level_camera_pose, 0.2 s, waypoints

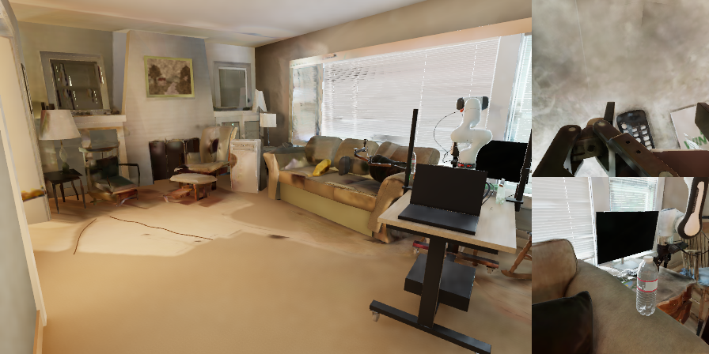R 1715 649 2643, 6 100 -5, -55 7 83, 77. Camera 770, 0 23 97, 100 0 0
R929662911506600495445507583077

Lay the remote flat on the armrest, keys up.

R947668921507600505428502569088
